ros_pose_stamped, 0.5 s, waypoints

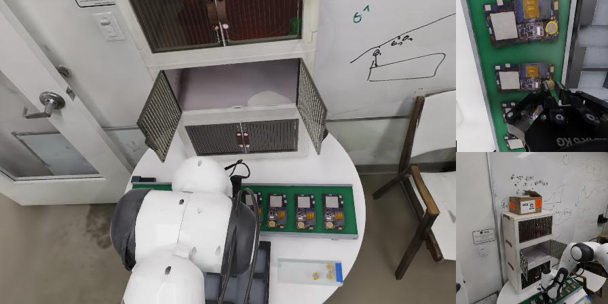R 548 76 73, -2 -1 -100, -100 -7 2, 20. Camera 166 -185 1166, 50 20 -84, 14 -98 -15
pose: {position: {x: 0.5478, y: 0.0755, z: 0.0729}, orientation: {x: 0.733, y: -0.680, z: -0.004, w: 0.009}}
gripper: {position: 0.0198}

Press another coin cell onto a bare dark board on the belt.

pose: {position: {x: 0.5525, y: 0.0782, z: 0.0558}, orientation: {x: 0.732, y: -0.681, z: -0.002, w: 0.004}}
gripper: {position: 0.0000}
